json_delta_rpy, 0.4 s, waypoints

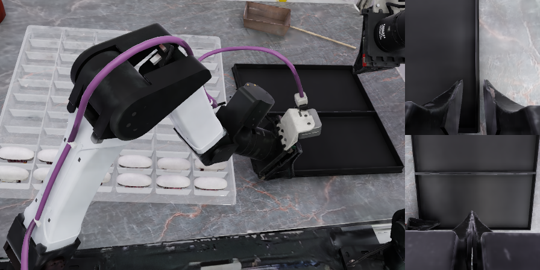R 298 -248 212, 62 2 -78, 3 -100 -1, 0. L 200 -147 28, 3 -91 -42, -100 -3 1, 26. Camera -266 190 713, 61 -20 -77, -12 -98 16

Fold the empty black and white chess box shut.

{"right": {"position": {"x": -0.1, "y": -0.5, "z": -1.0}, "rotation": {"roll": -0.4, "pitch": -0.2, "yaw": -0.2}}, "left": {"position": {"x": -3.4, "y": 7.2, "z": -9.7}, "rotation": {"roll": 1.3, "pitch": 0.3, "yaw": -0.1}, "grip": 0.00}}
